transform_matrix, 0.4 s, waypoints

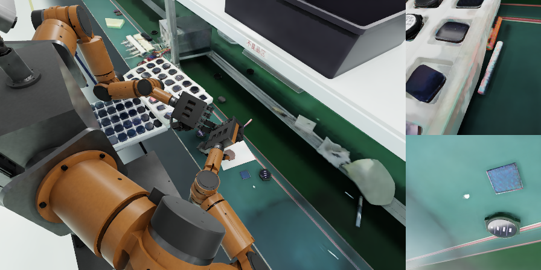R 437 -218 67, 31 -44 -84, -94 -26 -21, 76, tips -95 -68 154, -122 -148 155, -98 -166 152, -38 -91 42, -19 -109 34. L 394 -15 59, 33 29 -90, 86 -48 16, 76, tips -96 68 154, -122 148 154, -97 167 151, -37 91 42, -19 109 35. Camera 70 -559 823, 32 51 -80, 84 -54 0
right matrix: 0.129 -0.942 0.309 0.437 -0.858 -0.263 -0.442 -0.218 0.497 -0.208 -0.842 0.067; gripper: 0.076; thumb: -0.095 -0.068 0.154; index: -0.122 -0.148 0.155; middle: -0.098 -0.166 0.152; ring: -0.038 -0.091 0.042; little: -0.019 -0.109 0.034
left matrix: 0.388 0.862 0.327 0.394 0.827 -0.482 0.290 -0.015 0.408 0.158 -0.899 0.059; gripper: 0.076; thumb: -0.096 0.068 0.154; index: -0.122 0.148 0.154; middle: -0.097 0.167 0.151; ring: -0.037 0.091 0.042; little: -0.019 0.109 0.035

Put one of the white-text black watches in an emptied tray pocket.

right matrix: 0.129 -0.943 0.308 0.437 -0.858 -0.262 -0.441 -0.218 0.496 -0.207 -0.843 0.067; gripper: 0.075; thumb: -0.095 -0.069 0.153; middle: -0.098 -0.167 0.151
left matrix: 0.387 0.861 0.331 0.392 0.820 -0.485 0.303 -0.014 0.421 0.154 -0.894 0.028; gripper: 0.075
